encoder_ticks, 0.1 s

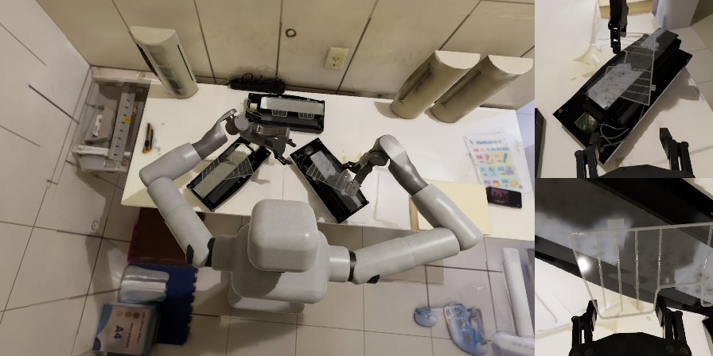R joints 111 68 -115 -105 1 -31 75, 375 -284 110, 3 9 -100, 39 92 9, 68. L joints -82 43 86 -91 -59 20 -55, 410 -24 176, -12 -83 -54, -99 14 1, 72. Camera -12 48 1175, 30 1 -95, 10 -100 2
3308,2821,737,848,2055,1696,2896,68,1113,2539,3025,1011,1380,2272,1422,72

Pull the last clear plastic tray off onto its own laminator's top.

3299,2817,727,842,2038,1704,2877,28,1125,2548,3012,1005,1387,2275,1419,72
